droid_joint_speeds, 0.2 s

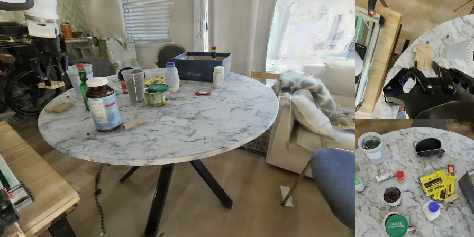R joints 9 -17 8 -165 27 144 64, 312 129 117, -10 22 -97, 94 34 -2, 48. Camera 82 -643 284, 69 55 -47, 60 -80 -4

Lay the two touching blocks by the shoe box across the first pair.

[0.19, 0.60, -0.03, 0.01, 0.44, 0.59, -0.34, 0.62]
